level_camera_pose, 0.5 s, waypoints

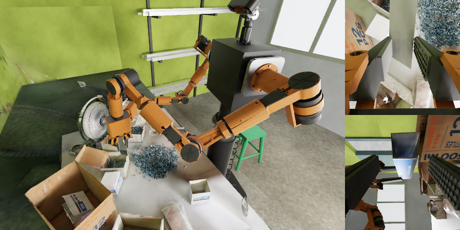R -272 550 693, -19 2 -98, 1 100 2, 61. L -222 536 540, -13 97 20, 84 0 54, 28. Base. Camera 868, 0 56 83, 100 0 0
R432637423481502402501600502061 L444634385487597520584500554028 B500500500

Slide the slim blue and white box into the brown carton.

R442640438491523403503597523062 L444633378486597520582500557016 B500500499
